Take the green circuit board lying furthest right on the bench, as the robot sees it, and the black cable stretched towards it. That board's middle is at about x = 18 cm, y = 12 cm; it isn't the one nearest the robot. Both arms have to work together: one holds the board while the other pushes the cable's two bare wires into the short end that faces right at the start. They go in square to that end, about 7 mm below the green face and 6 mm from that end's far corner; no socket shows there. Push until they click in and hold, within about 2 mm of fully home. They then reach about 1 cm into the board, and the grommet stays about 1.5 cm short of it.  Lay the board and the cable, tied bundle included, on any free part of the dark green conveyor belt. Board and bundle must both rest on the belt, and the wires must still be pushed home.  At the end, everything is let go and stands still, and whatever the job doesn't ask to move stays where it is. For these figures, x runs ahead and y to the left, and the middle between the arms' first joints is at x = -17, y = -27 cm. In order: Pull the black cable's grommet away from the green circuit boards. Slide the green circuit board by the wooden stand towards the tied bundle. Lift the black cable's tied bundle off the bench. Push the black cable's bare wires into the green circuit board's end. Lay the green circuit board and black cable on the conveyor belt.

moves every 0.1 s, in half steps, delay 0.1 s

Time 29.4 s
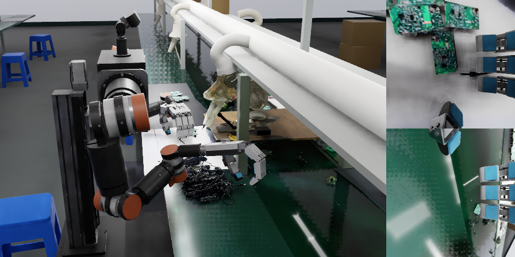C521 R545677586522594473442534574052e443690563 L473710781496600501579503438039e410693811

hold
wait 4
L500498500
L498496502500500500511
L497494504502500500511
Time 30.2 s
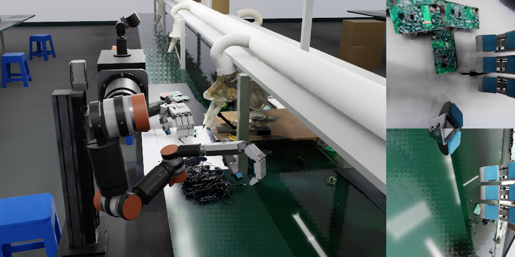C521 R545677586522594473442534574052e443690563 L473710782496600501579504438041e410693811

L497494508504500501516
L497494510504500501512
L497496506502500500506
L497498506502500500511
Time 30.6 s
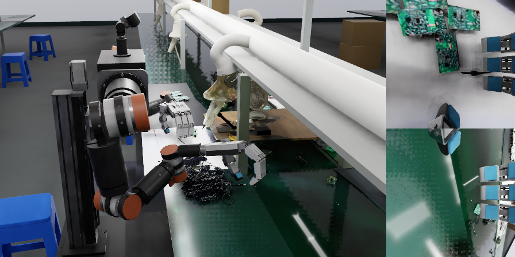C521 R545677586522594473442534574052e443690563 L472709783496600503579505439058e410692812

L495498509502500502511
L495498509502500502506e508502497
L497500508e509502493
L501500504502500500500
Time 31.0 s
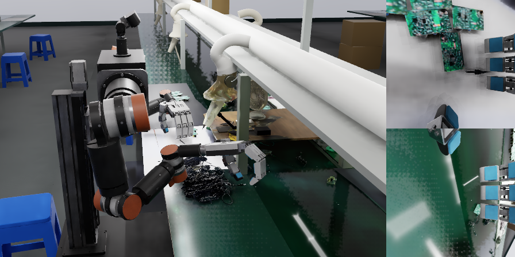C521 R545677586522594473442534574052e443690563 L471709785495600504579507438068e411692812

L499500504502500500509
L497498506502500500509
L497498506
L497500506
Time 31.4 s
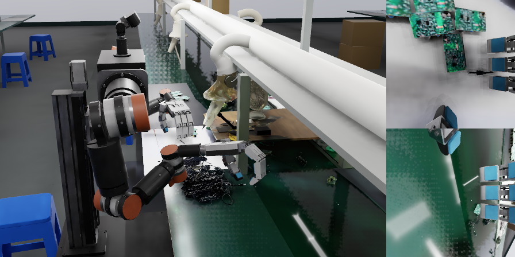C521 R545677586522594473442534574052e443690563 L471709786494600506579508439075e411692813

L497500506
L497500504
L497500504502500500500e509502493
L497500504e509502493
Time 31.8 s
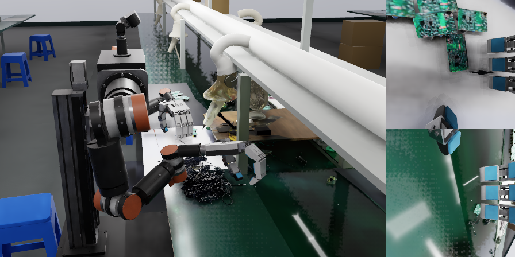C521 R545677586522594473442534574052e443690563 L471709787494600506578508439075e411692813

L499500504
L499500504
L499500504
L497500506502500500500
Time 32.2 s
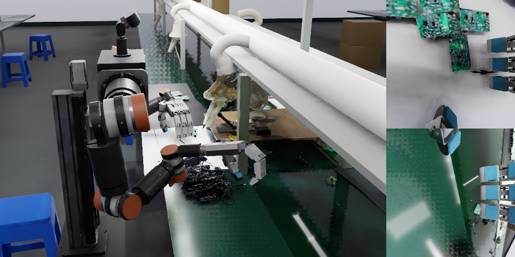C521 R545677586522594473442534574052e443690563 L470709787494600506579509439076e412693812

L497500506
hold
L500502502
Le509502493
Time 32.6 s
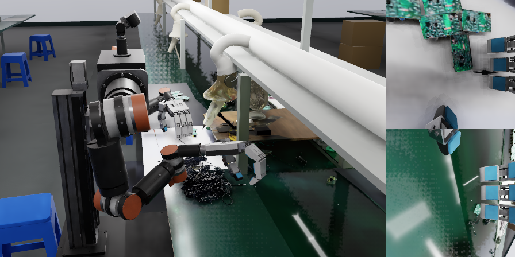C521 R545677586522594473442534574052e443690563 L470709788494600507579509439077e412692813

Le509502493
hold
hold
hold
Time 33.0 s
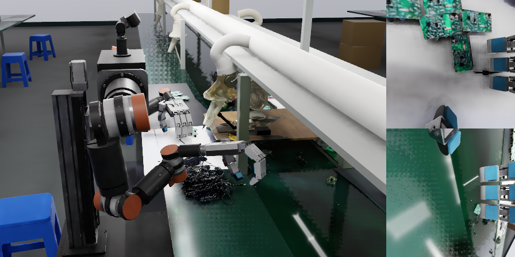C521 R545677586522594473442534574052e443690563 L470709788494600507579509439077e413693812

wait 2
L498500500
L498498500
L498498502
L495500503
L495500503
L495500503e507502495
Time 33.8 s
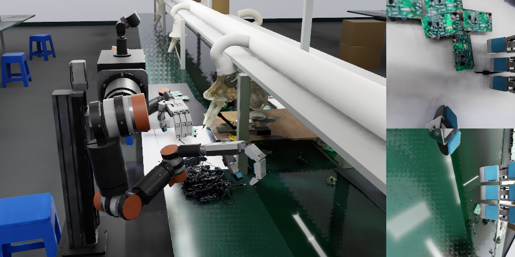C521 R545677586522594473442534574052e443690563 L470709789494600507579509439077e412693812

L495500503e507502493
L496500501
L496500501
L496500501
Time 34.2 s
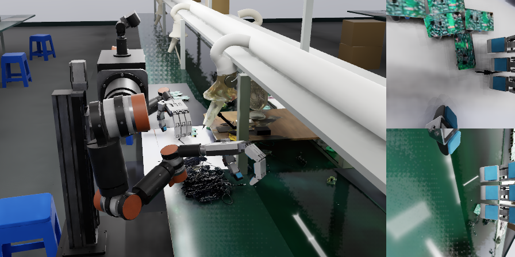C521 R545677586522594473442534574052e443690563 L469709789494600507579509439078e413693811

L496500501
L496500501
L496500501
L494500503
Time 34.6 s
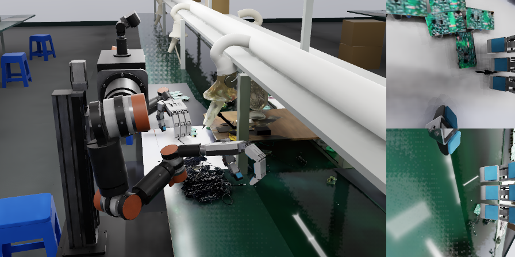C521 R545677586522594473442534574052e443690563 L468708790494600507579509439078e412693811

L494500503
L496500501
L496500501
L496500501
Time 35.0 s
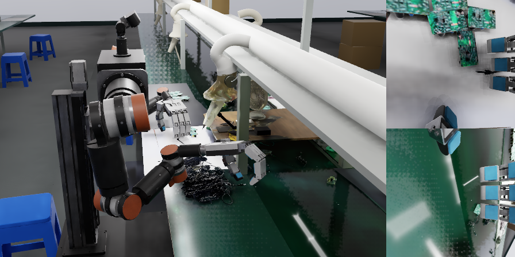C521 R545677586522594473442534574052e443690563 L467708790494600507579509439078e411693811

L496500501
L494500501
L494500501
L494502501
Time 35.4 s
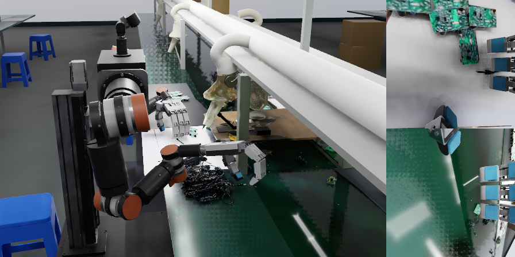C521 R545677586522594473442534574052e443690563 L466708790494600507579509439078e411693811

L496500501
L496500501
L496500501
L496500501
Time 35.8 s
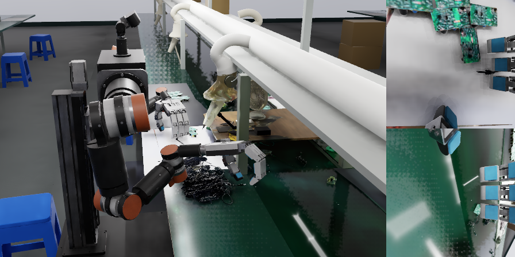C521 R545677586522594473442534574052e443690563 L466708791494600507579509439078e410693812

L496500501
L496500501
hold
hold
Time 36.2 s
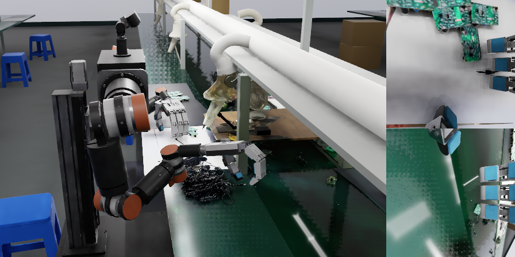C521 R545677586522594473442534574052e443690563 L465708791494600507579509439078e410693812

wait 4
L500500498
L501498496
L501494494
L503496492
L503498492
L501498492
